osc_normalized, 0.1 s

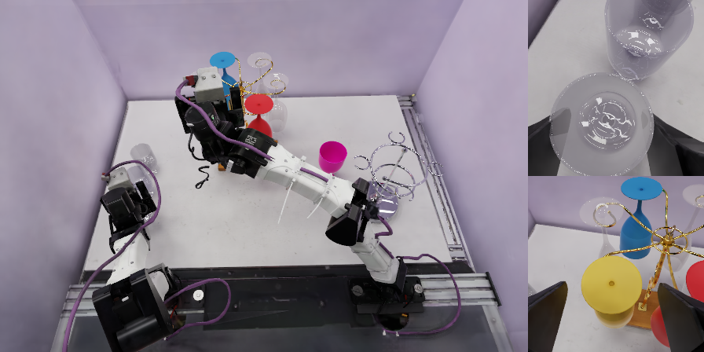R 361 150 385, 98 17 -13, 17 -99 0, 87. L 263 429 85, 79 37 -49, 43 -90 1, 68. Camera -204 25 954, 53 0 -84, -2 -100 -2

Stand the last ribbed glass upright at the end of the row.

[0.001, 0.000, -0.002, 0.000, 0.000, 0.000, -0.93, 0.000, 0.000, 0.000, 0.000, 0.000, 0.000, 0.40]
